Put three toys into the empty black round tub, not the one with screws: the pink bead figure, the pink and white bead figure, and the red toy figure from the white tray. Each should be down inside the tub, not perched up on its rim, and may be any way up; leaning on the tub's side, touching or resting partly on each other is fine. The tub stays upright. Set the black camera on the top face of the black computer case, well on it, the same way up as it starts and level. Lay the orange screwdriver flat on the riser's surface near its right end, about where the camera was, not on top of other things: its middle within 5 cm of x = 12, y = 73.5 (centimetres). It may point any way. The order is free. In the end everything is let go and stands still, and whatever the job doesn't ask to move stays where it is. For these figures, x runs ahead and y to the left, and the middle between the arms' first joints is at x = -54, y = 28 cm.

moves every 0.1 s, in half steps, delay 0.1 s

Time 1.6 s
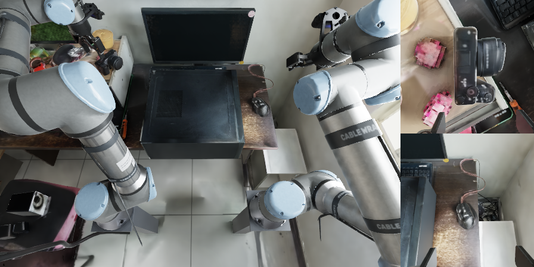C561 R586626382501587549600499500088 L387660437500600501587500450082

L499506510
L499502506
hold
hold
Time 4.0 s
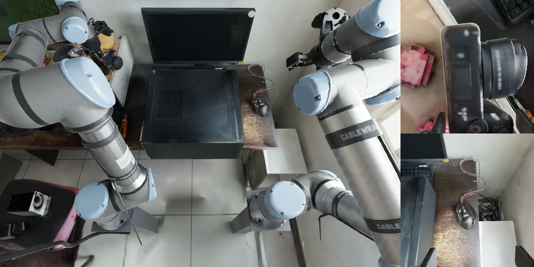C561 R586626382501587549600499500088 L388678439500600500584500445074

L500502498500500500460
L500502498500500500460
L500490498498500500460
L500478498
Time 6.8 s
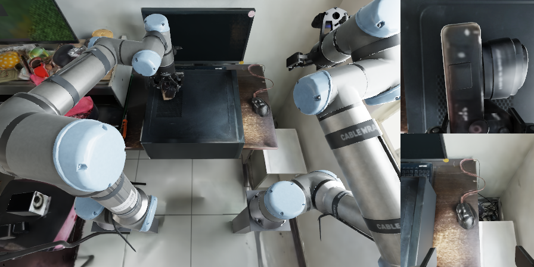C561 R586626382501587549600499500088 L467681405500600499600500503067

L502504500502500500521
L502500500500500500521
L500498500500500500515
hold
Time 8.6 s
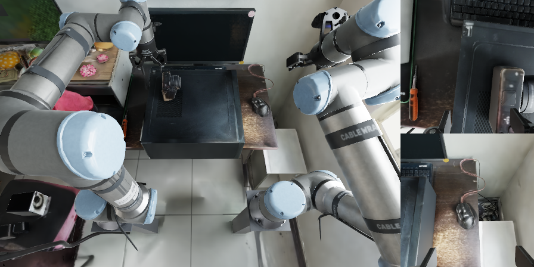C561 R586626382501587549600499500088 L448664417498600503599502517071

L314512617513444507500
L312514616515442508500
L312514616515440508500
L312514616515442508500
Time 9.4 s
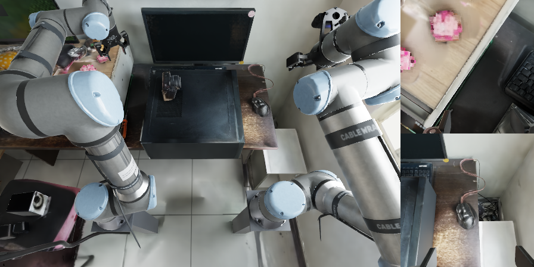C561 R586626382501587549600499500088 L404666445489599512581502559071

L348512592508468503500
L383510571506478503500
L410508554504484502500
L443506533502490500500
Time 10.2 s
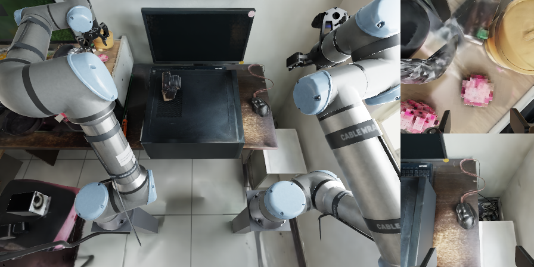C561 R586626382501587549600499500088 L380668459485598514569501572071

L498500502
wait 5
L498512502500502500500
L496522504500504500500
L493548507500506500500
L489572509500508500500
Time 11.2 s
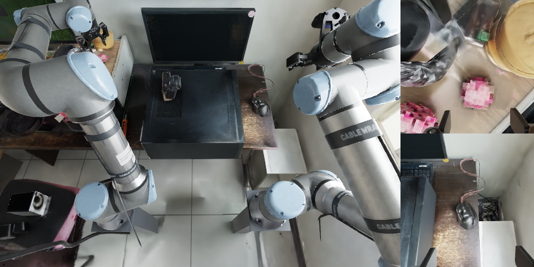C561 R586626382501587549600499500088 L380669460485598514569500572071

L489584511500508502500
L487588513500506502500
L489578511
L491566509
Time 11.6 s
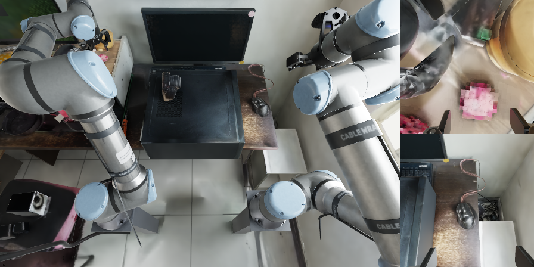C561 R586626382501587549600499500088 L378678462485598514571500571071

L493548505
L496532504
L496520500
L498512500
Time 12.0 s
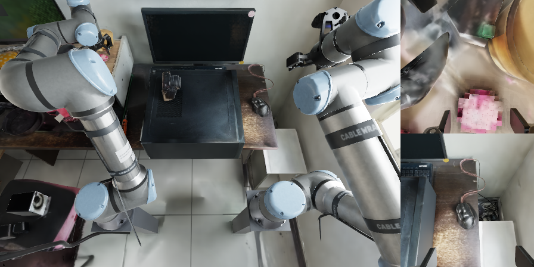C561 R586626382501587549600499500088 L377684463485598514571500570071

L498508498500502500460
L498506498500502500460
L498504498500502500460
hold
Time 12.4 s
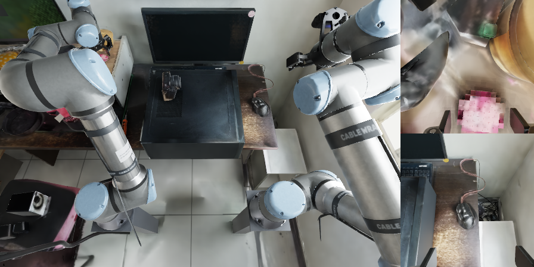C561 R586626382501587549600499500088 L377685462485598514571501570063

L500502500500500500460
L502502500500500500460
L502502500500500500460
L502490498500500500460
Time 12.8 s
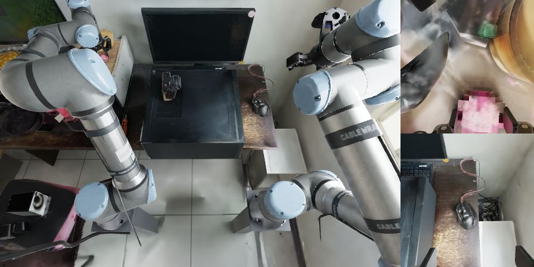C561 R586626382501587549600499500088 L377685463485598515572500570055

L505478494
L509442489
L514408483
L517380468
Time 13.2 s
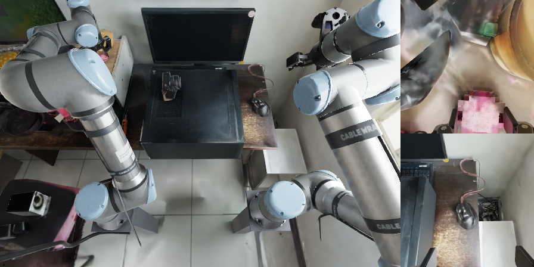C561 R586626382501587549600499500088 L377684462485598514572501570054

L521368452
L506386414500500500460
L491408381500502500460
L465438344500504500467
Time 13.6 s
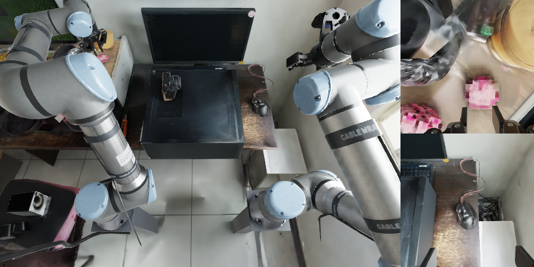C561 R586626382501587549600499500088 L379670456485598515572501570028

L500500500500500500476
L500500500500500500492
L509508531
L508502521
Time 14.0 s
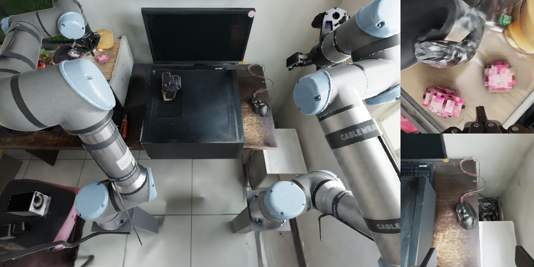C561 R586626382501587549600499500088 L377666448485598514572501569000

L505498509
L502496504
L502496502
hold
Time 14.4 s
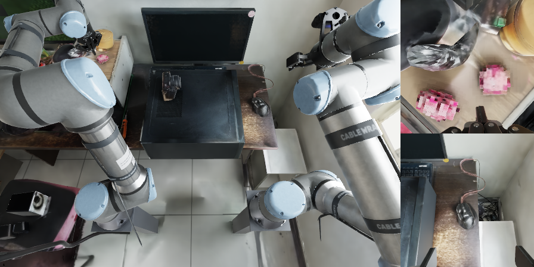C561 R586626382501587549600499500088 L378666450485598515572501569000

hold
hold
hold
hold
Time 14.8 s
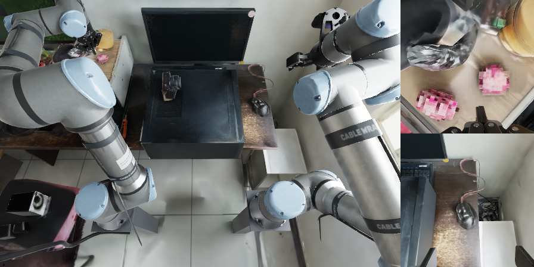C561 R586626382501587549600499500088 L378666450485598515572501570000

hold
L501502508500500500540
L502504518500500500540
L506508541500500500540
L508512559500500500540
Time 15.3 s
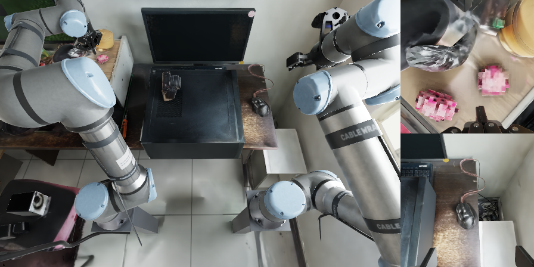C561 R586626382501587549600499500088 L378666451485598515572501570008

L510512561500500500540
L509512557500500500535
L506510541500500500526
L506506525500500500526
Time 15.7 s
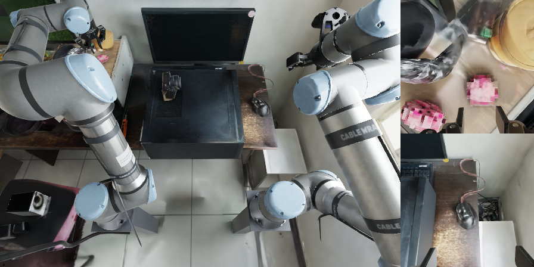C561 R586626382501587549600499500088 L379667458485598515572501570048

L503504514500500500511
L501502506
hold
hold
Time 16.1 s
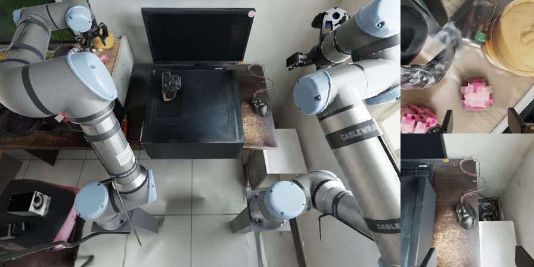C561 R586626382501587549600499500088 L380668460485598515572501570066

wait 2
L498510502
L498520504
L491548507
L487576509
L485586509
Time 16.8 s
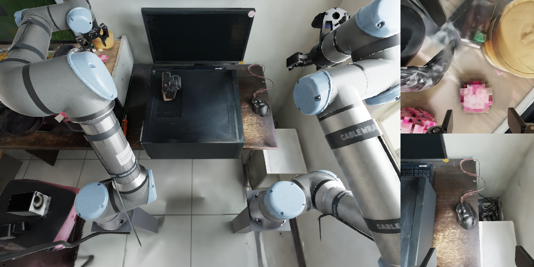C561 R586626382501587549600499500088 L379670461485598515572501570066

L485590509
L487576507
L489564507
L491546505
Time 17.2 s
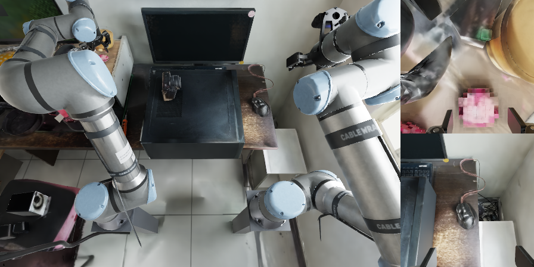C561 R586626382501587549600499500088 L378680462485598515571501570066

L494532503
L496520502
L498512500
L500508500500500500460
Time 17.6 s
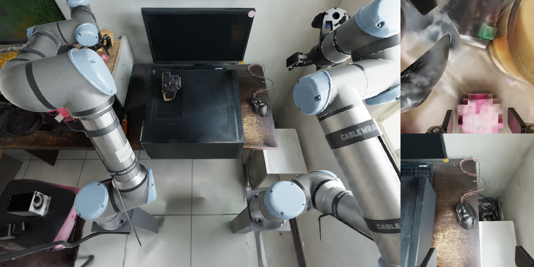C561 R586626382501587549600499500087 L377684463485598515571501570066

L500506498500500500460
L500504498500500500460
hold
L500502498500500500460
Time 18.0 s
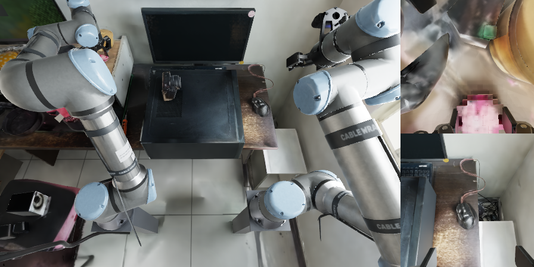C561 R586626382501587549600499500087 L377685463485598515571501570053

L500502498498500500460
L502490496498500500460
L503478494
L507442489
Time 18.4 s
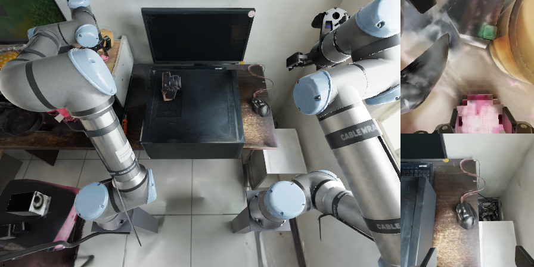C561 R586626382501587549600499500087 L377685463485598515571501570053

L511408485
L515380469
L521368454
L506386414
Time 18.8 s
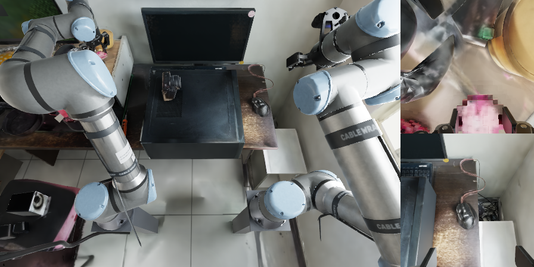C561 R586626382501587549600499500087 L378677461485598514572501570053

L491406381502502500490
L467438342
L447464316500506500490
L427482304500508500490
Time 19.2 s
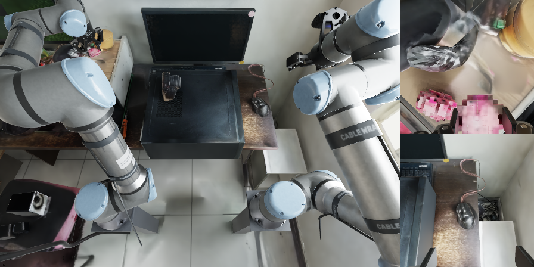C561 R586626382501587549600499500087 L377665448485598514572501570053

L409494298500510500490
L388502306500512500490
L371506315502512500490
L349510333502514500490
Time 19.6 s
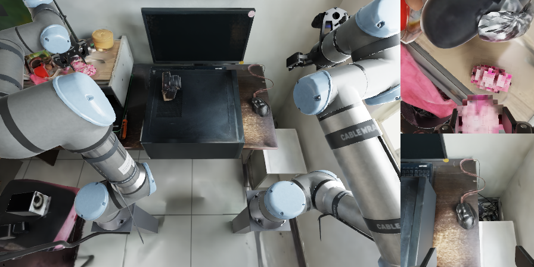C561 R586626382501587549600499500087 L366664424486598515574501567053

L334512349502514500490
L316514372500514500490
L304516391500514500490
L296528406500514500490
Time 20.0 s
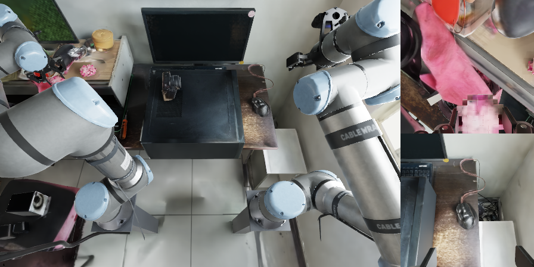C561 R586626382501587549600499500087 L346666406487598516578500562053

L291538417500516500490
L292556426500516500490
L294570432502516500490
L301594437502514502490
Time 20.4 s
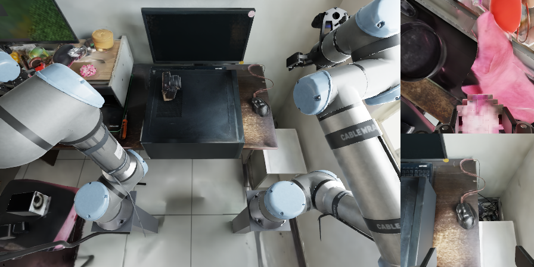C561 R586626382501587549600499500087 L322671395488598516582500557053

L309612441502514502490
L324632449500512502490
L335648456500512500490
L363648465500510500490
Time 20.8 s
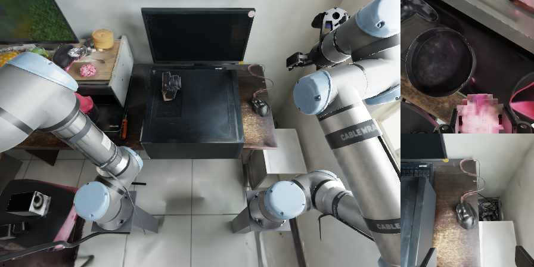C561 R586626382501587549600499500087 L299684388489598517585500552053

L384642473500508500490
L414616480
L437590488
L461556492
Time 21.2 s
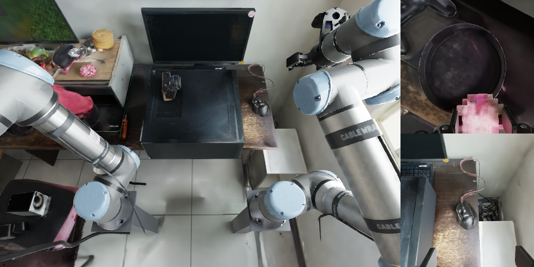C561 R586626382501587549600499500087 L284701385490598518587500549053

L476532496
L488514499
L494506499
L496500502
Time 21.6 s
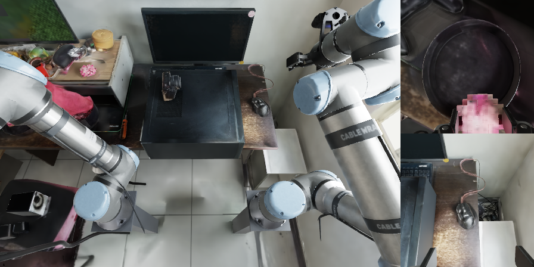C561 R586626382501587549600499500087 L281707384490598518587500549053

hold
hold
hold
hold
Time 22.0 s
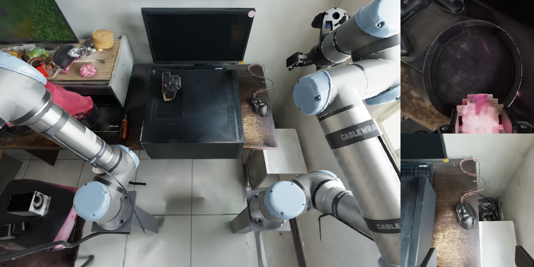C561 R586626382501587549600499500087 L280707384490598518587500549053

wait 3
L500508500
L498518500
L494542503
L489568505
L491588505
L492600503
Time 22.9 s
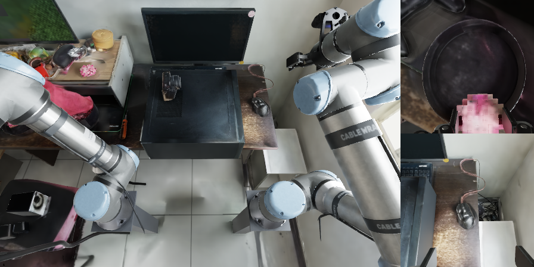C561 R586626382501587549600499500087 L279710384489598518587501549053

L496594502
L498586502
L500570500
L502558500
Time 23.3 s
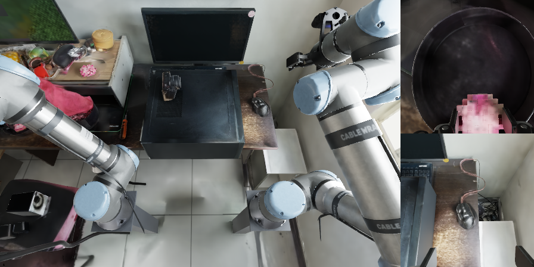C561 R586626382501587549600499500087 L278721385489598518587501549053

L502542500
L502530500
L502520500500500500514
L502514498500500500511
